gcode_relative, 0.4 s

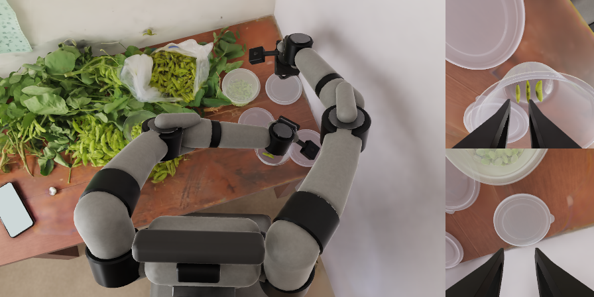R 547 -204 123, 1 -1 -100, 100 -1 1, 33. L 337 -194 56, 0 0 -100, -88 48 0, 20. Camera -27 -28 1186, 29 0 -96, 3 -100 1

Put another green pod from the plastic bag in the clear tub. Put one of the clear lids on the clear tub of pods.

T1 G91 G1 X0.0 Y0.0 Z0.0 A0.0 B0.0 C0.0 S33.8
T2 G91 G1 X-0.2 Y-0.1 Z22.1 A0.1 B0.1 C0.1 S21.2
